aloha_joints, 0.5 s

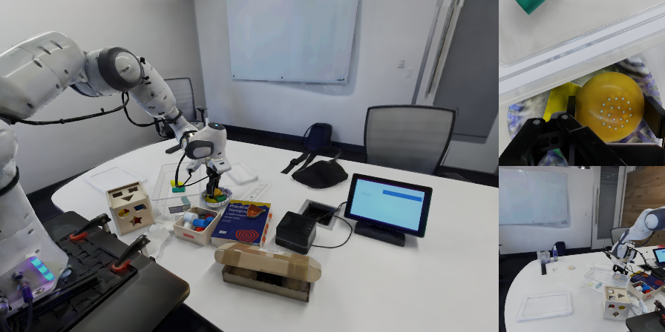R joints 10 64 -11 -88 41 148 38, 660 21 40, 3 19 -98, 94 33 9, 67. Camera -60 -638 660, 75 48 -45, 52 -85 -4
[0.176, 1.118, -0.195, -1.531, 0.711, 2.581, 0.664, 0.76]

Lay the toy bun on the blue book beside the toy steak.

[0.182, 1.092, -0.199, -1.562, 0.711, 2.578, 0.666, 0.30]
